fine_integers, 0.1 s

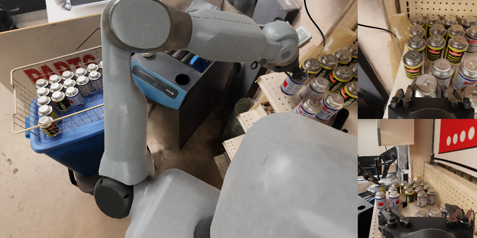R 293 -581 290, 85 45 -27, 48 -88 1, 89. L 602 -86 129, 56 -44 -70, -62 -78 -1, 45. Camera -32 55 714, 42 22 -88, 46 -89 0
29290,-58077,28974,-22291,-5744,-16879,8940,60163,-8563,12934,25360,-8917,10645,4453

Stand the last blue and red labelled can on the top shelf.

29290,-58077,28974,-22291,-5744,-16879,8940,59215,-10135,13036,25196,-9224,10432,0
